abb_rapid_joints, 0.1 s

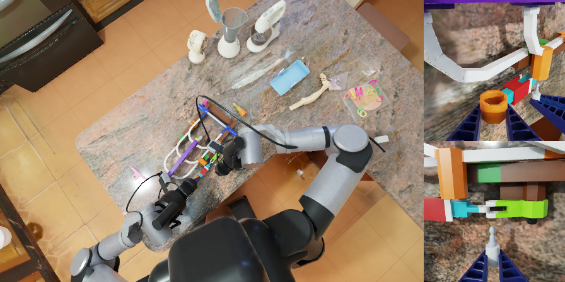R joints -62 -80 65 -133 -88 58 -48, 246 -137 33, 1 38 -92, 41 -85 -34, 12. L joints -35 45 -49 -143 40 74 -20, 242 -28 45, 27 -57 -78, 33 -70 63, 26. Camera 223 -84 960, 15 -7 -99, -43 -90 0
T_ROB_R: MoveAbsJ [-62.1,-80.0,65.4,-132.6,-87.7,58.1,-48.3], vmax, fine, tool0;
T_ROB_R: g_MoveTo 12.2;
T_ROB_L: MoveAbsJ [-34.5,44.9,-49.3,-143.5,39.7,74.1,-19.6], vmax, fine, tool0;
T_ROB_L: g_MoveTo 25.9;

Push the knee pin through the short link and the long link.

T_ROB_R: g_MoveTo 0.0;
T_ROB_L: MoveAbsJ [-35.0,44.4,-49.4,-143.0,39.7,74.3,-19.7], vmax, fine, tool0;
T_ROB_L: g_MoveTo 0.0;
